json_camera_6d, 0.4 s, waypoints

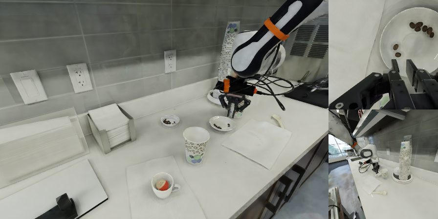R 309 24 735, 3 88 48, -83 -24 50, 18. Camera 447, -3 -88 -48
{"arm": {"position": [0.309, 0.024, 0.735], "rotation": [-0.559, 0.413, -0.719, -0.829, -0.243, 0.504], "gripper": 0.018}}

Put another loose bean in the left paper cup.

{"arm": {"position": [0.299, 0.064, 0.735], "rotation": [-0.743, 0.343, -0.574, -0.668, -0.342, 0.661], "gripper": 0.018}}
